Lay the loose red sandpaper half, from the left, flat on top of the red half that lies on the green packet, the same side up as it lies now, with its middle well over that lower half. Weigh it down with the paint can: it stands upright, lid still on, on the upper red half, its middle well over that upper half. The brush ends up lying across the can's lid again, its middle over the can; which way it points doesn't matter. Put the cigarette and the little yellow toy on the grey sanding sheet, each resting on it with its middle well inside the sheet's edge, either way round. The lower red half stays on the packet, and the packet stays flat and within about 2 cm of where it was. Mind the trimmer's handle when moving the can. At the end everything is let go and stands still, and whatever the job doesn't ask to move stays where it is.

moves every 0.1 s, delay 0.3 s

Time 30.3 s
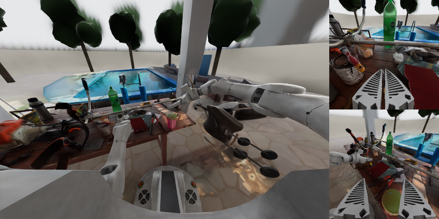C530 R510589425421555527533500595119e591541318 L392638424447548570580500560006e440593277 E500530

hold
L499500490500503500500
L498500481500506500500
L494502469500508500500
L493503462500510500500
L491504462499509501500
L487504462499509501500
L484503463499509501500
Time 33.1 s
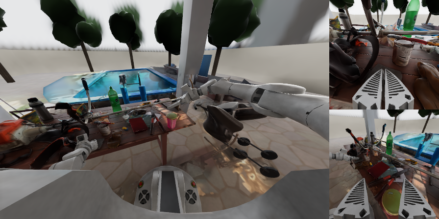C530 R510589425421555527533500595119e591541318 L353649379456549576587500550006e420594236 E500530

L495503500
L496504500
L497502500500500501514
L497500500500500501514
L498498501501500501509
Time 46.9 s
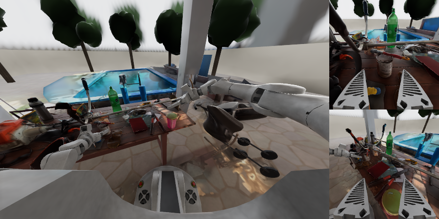C530 R510589425421555527533500595119e591541318 L366632390470543585594500533118e414591236 E500530

hold
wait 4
L497503508
L495507516
L492510525
L490512531
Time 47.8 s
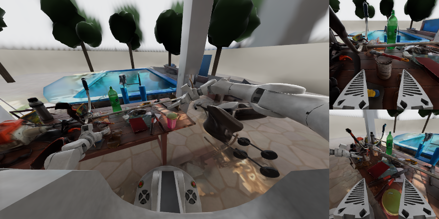C530 R510589425421555527533500595119e591541318 L366632392470543585594500534118e415592239 E500530

L489511532
L489510531
L491507525
L493505520
L494503516
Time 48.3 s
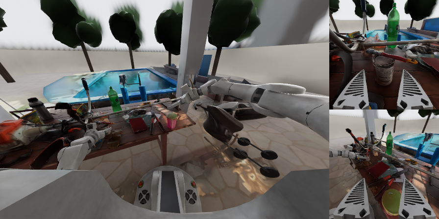C530 R510589425421555527533500595119e591541318 L362640405469543585594500534118e413590250 E500530

L495504515
L497501510501500500492
L499499504501500500492
L500499501500500500484
L500500500500500500484
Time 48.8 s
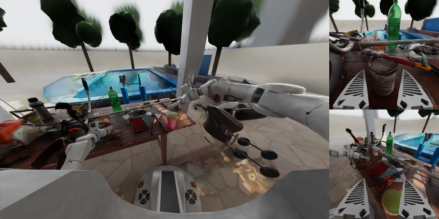C530 R510589425421555527533500595119e591541318 L359642412469542585594500534115e411589259 E500530

L500500500500500500484
L500500500500500499484
L500500500500500499484
L500500500500500500484
L500500500500500500492
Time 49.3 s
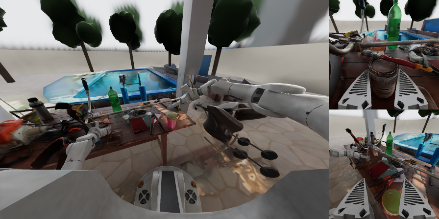C530 R510589425421555527533500595119e591541318 L359642413469542585594500534092e411589260 E500530

L500500500500500500492
L500493500500500500492
L500486500
L500479500
L500478500
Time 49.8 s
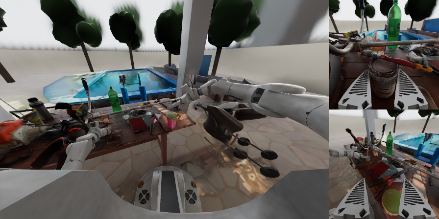C530 R510589425421555527533500595119e591541318 L360642413470542585594500533092e411589259 E500530

L506477501
L512477502
L514481502
L514486502
L509493502
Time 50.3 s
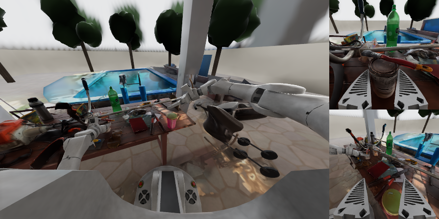C530 R510589425421555527533500595119e591541318 L362631413469542585594500534092e411589259 E500530

L504497501
hold
hold
hold
hold
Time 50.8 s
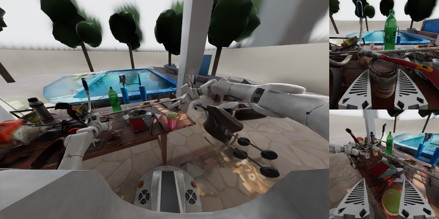C530 R510589425421555527533500595119e591541318 L366628413469542585594500534092e413590259 E500530

L510499503
L519498506
L528497509
L532495510
L530495510
L530495510
L532495511
L534495512
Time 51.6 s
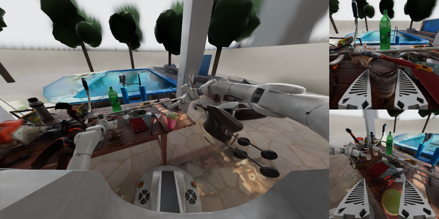C530 R510589425421555527533500595119e591541318 L379628417470542585594500533092e418592261 E500530

L533496512
L533496512501501501490
L534497512
L532497513503502502490
L533498514504503503490
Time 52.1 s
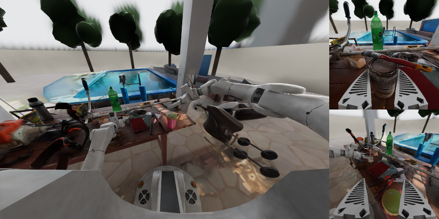C530 R510589425421555527533500595119e591541318 L396627423470542586594500533092e425594265 E500530

L531500513504504503490
L532501512503504503490
L532501513503504503490
L530501513503503503490
L516499508503501502490
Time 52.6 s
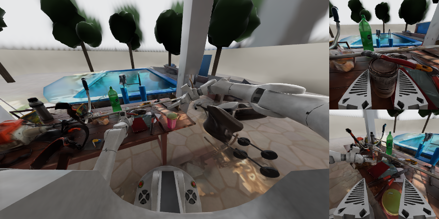C530 R510589425421555527533500595119e591541318 L414627429474537589596503527092e430594268 E500530

L513502507502501501490
L514504508502502502490
L516506508502502502490
L508502506
L504504504
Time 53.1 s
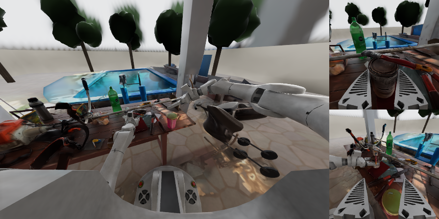C530 R510589425421555527533500595119e591541318 L425629433477533591597505523092e433594270 E500530

L501505503
L501506503
L501505503
L501503503
L500503502
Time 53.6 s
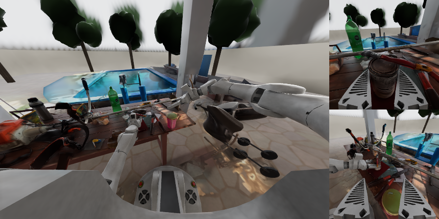C530 R510589425421555527533500595119e591541318 L427633435477532592597505523092e434594272 E500530

L499504501
L500504501
L500501501500500501529
L500500501500500501529
L500499501500500500521
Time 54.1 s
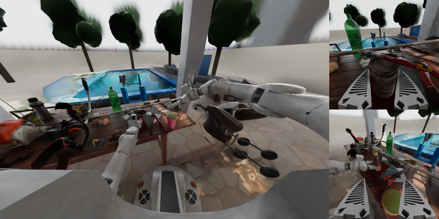C530 R510589425421555527533500595119e591541318 L428635435477532592597505523092e435594273 E500530

hold
hold
hold
hold
hold
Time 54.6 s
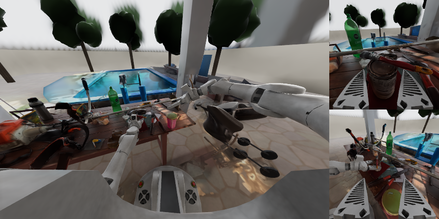C530 R510589425421555527533500595119e591541318 L428635435477532592597505523119e435594271 E500530

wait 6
L502497490
L504494481
L506492471
L508491467
L506495478
L507491475
L509482466
L509482467
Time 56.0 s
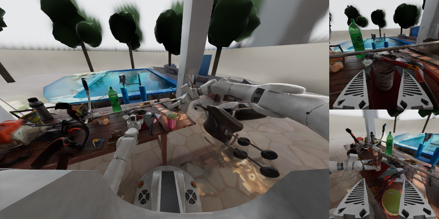C530 R510589425421555527533500595119e591541318 L430630425477531592597505523119e436597261 E500530

L507488474
L504495486
L502500494
L501502498
hold
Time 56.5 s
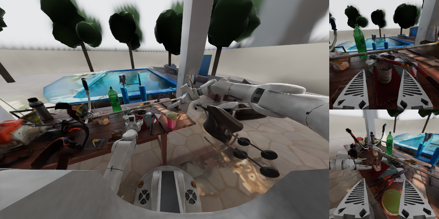C530 R510589425421555527533500595119e591541318 L433622413477531592597505523119e436599252 E500530

hold
hold
hold
hold
hold
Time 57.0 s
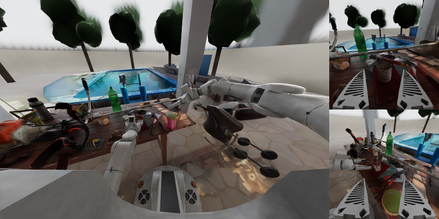C530 R510589425421555527533500595119e591541318 L433623413477532592597505523119e436599251 E500530

hold
hold
hold
hold
hold
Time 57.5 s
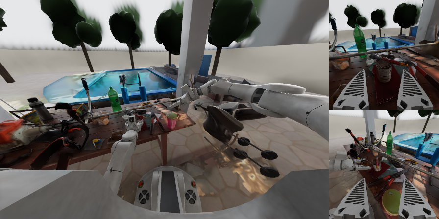C530 R510589425421555527533500595119e591541318 L433623413477532592597505523119e436599251 E500530

hold
hold
hold
hold
hold
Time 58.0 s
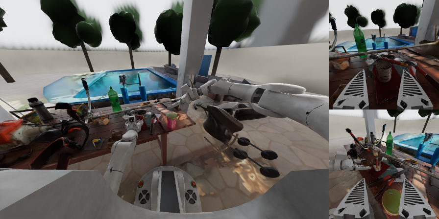C530 R510589425421555527533500595119e591541318 L433623413477532592597505523119e436599251 E500530

hold
hold
hold
hold
hold
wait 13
done
